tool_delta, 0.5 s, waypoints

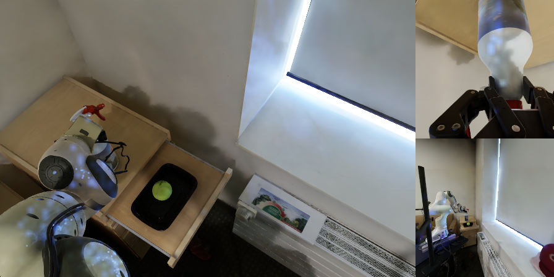R -364 822 517, -17 68 71, -97 0 -24, 42. Camera 1024, 0 85 52, 100 0 0

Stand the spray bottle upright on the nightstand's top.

R505500498500501500532
